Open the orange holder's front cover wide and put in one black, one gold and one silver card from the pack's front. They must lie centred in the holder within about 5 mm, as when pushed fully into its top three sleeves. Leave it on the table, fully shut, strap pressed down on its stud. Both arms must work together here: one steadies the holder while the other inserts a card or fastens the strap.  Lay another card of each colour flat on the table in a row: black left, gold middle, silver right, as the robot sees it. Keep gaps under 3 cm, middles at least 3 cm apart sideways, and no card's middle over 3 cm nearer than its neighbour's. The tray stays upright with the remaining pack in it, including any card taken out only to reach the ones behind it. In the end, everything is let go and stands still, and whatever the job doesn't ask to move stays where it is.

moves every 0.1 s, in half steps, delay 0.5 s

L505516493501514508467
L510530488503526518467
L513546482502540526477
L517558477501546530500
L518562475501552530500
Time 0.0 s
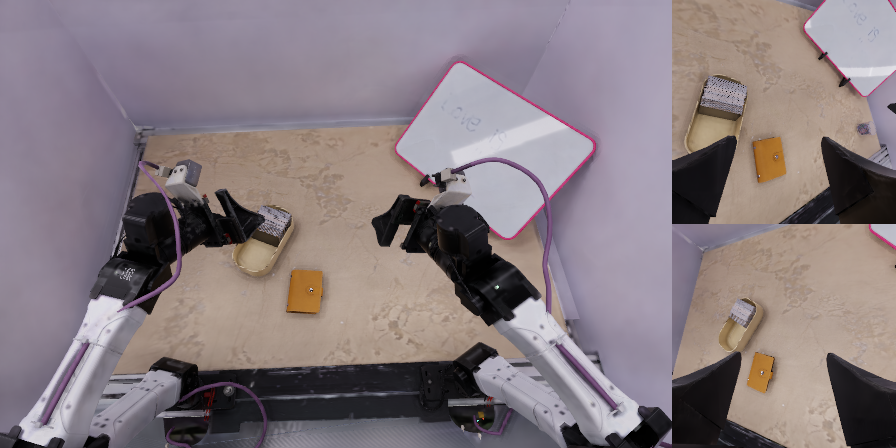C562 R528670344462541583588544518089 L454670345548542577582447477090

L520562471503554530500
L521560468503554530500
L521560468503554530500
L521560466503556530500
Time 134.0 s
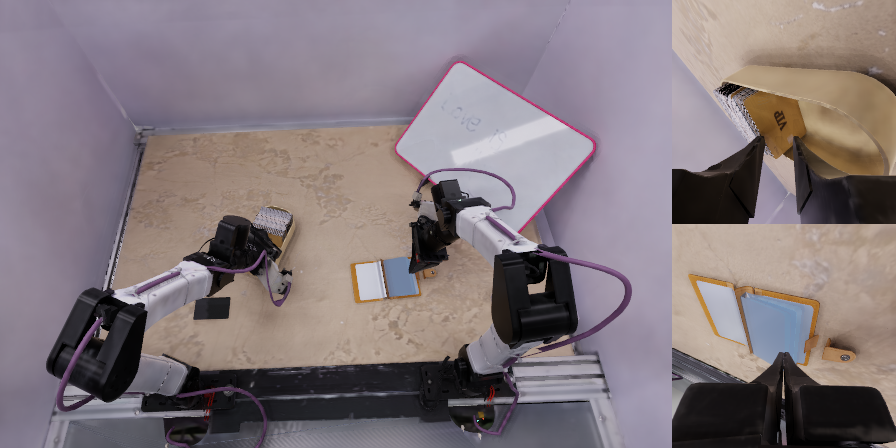C562 R544726340462592505592538511000 L453724358537576553449564443030

L497502496
L495502497
L497504496
L494504489
L493504481
L490506477
L490506473
L488508476496500503495
L490508475496500503495
L491510479496500503492
L493510481494498501494
L492508485494498501495
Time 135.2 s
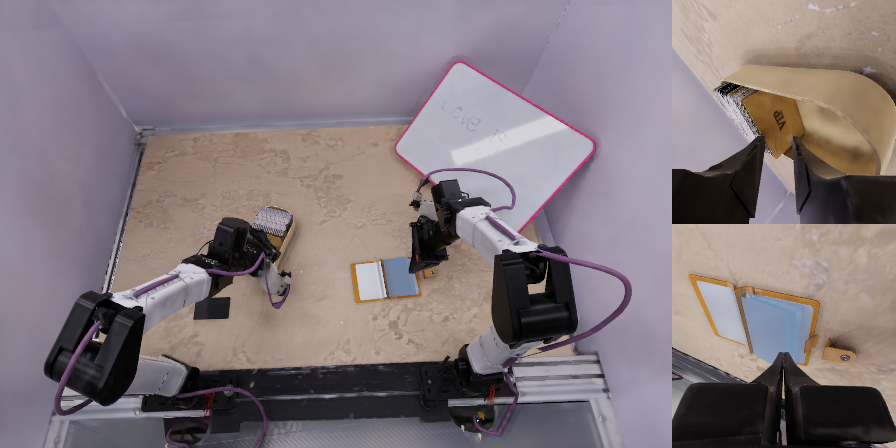C562 R544726340462592505592538511000 L453724356537576553449565444030

L492508485494498501500
L492506485494498503514
L494504485494498503515
L496502490494498501511
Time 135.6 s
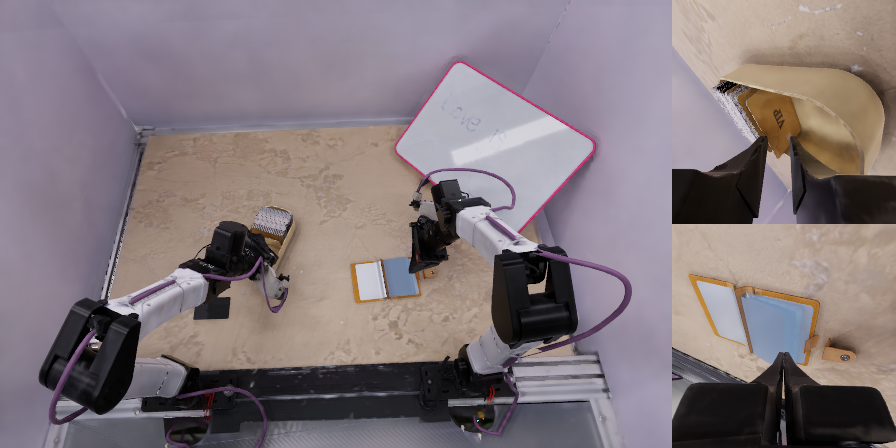C562 R544726340462592505592538511000 L452723355537576554448565444023

L498496500
L498496502
L498496502
L500496502
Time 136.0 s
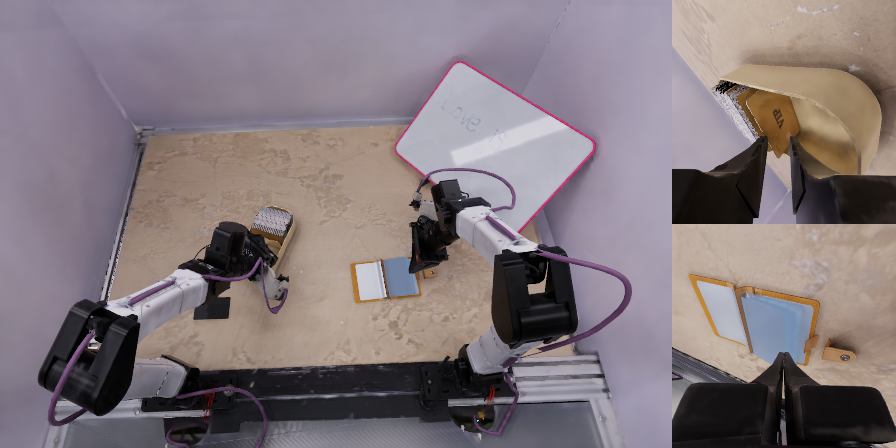C562 R544726340462592505592538511000 L452724354537577553448564443034

L500494502
L500494502
L500494502
L500494502
L500496502
L500496502
L500496502
L500496502
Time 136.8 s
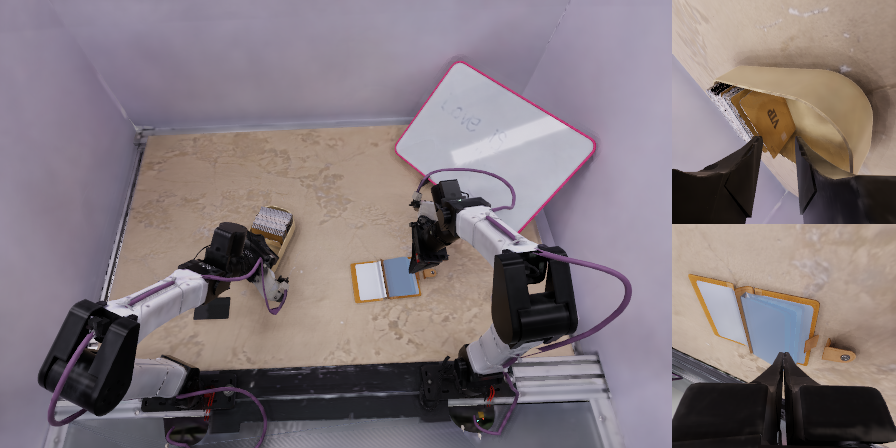C562 R544726340462592505592538511000 L451724353536577552448563443035

L501496504
L501496504
L502496502
L502496502
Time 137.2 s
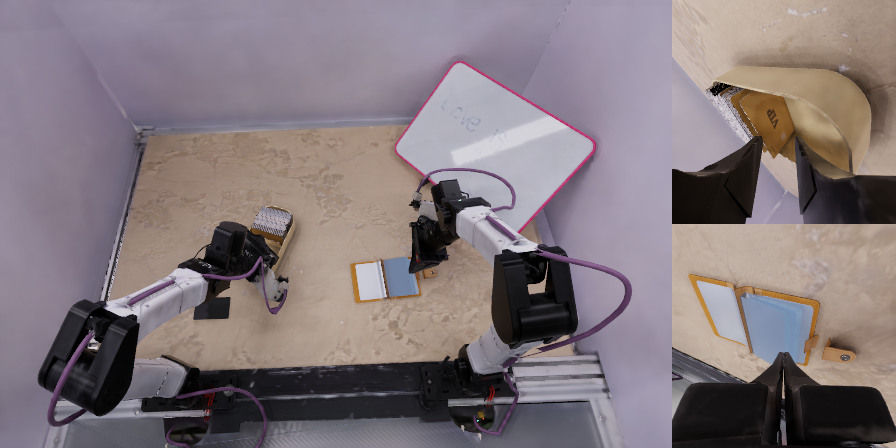C562 R544726340462592505592538511000 L451724353536578551448563442035

L500496502
L501496504
L501496504
L502496502
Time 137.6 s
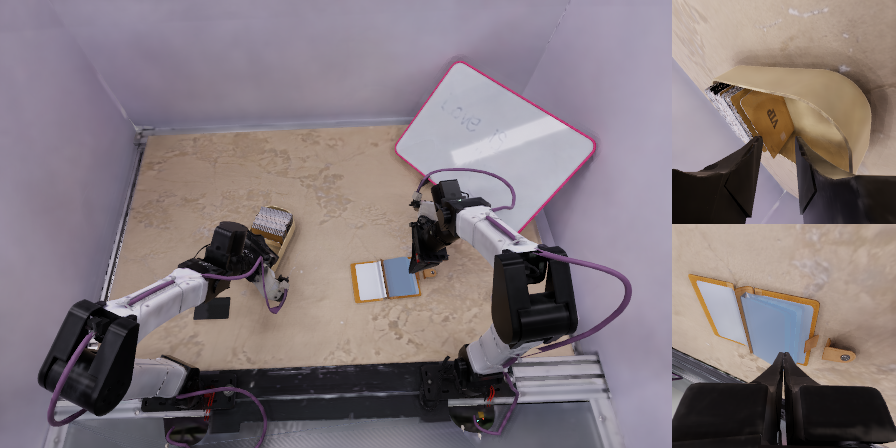C562 R544726340462592505592538511000 L451724353536578551448563442035

L500496502
L500496502
L500496502
L500496502
L500496502
L500496502
L504500501497498494500
L509504503492494489500
L512508500487492482495
L514510500482490478495
L514514496480490477492
L513516492476490477494
L515516490476490477492
L515514490476490475492
L514514488476490475492
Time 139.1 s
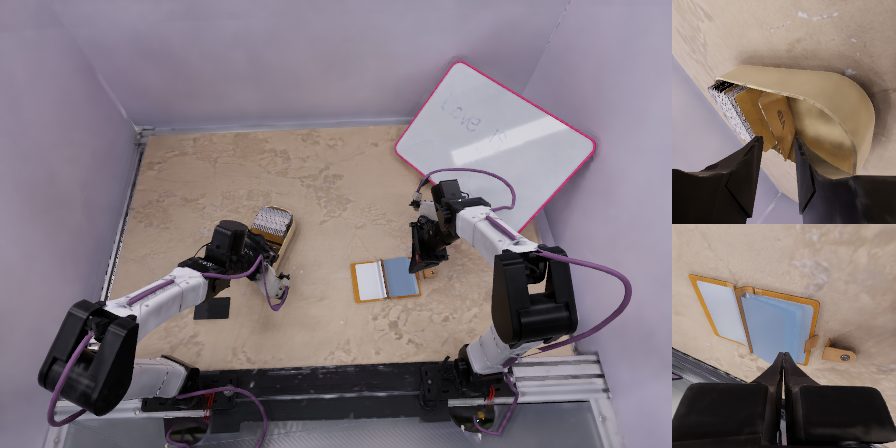C562 R544726340462592505592538511000 L452723353538577551453564439033

L512514486476490475492
L510514488481492481494
L509512493486496488500
L507512495491498491494
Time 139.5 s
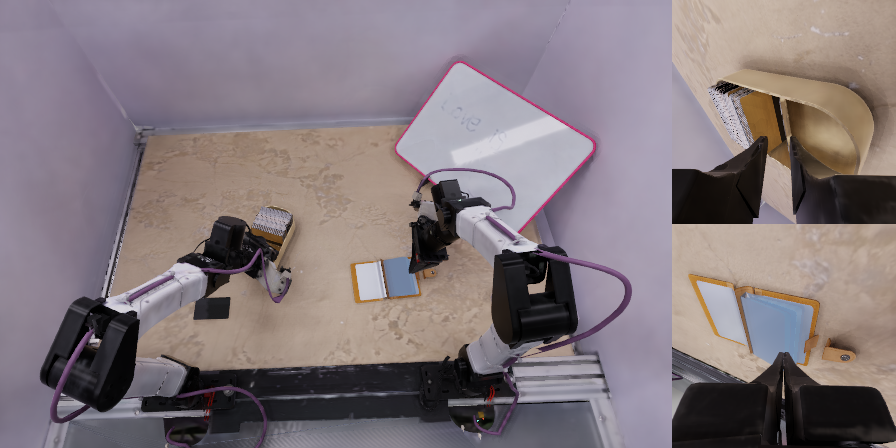C562 R544726340462592505592538511000 L454724353543577547462563432023

L506512497493500495495
L506510497493502495495
L504510499495502497495
L504508499
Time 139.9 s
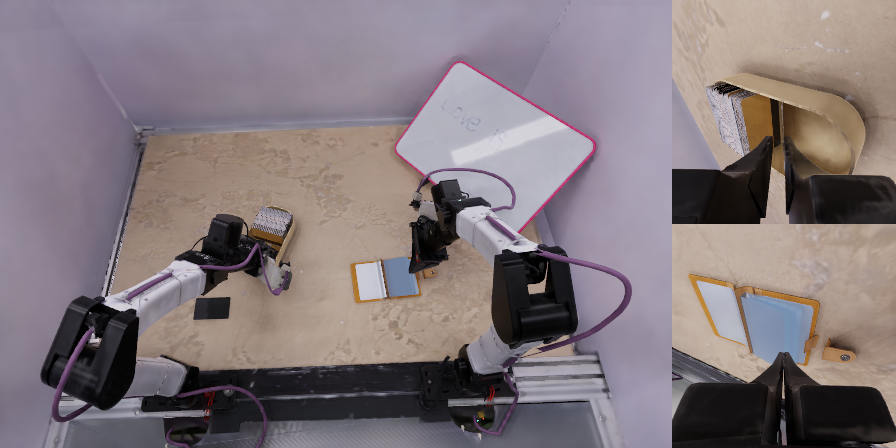C562 R544726340462592505592538511000 L455724352548576543473560425013

L502506500
L502506498
L502506498
L502506498498502500506
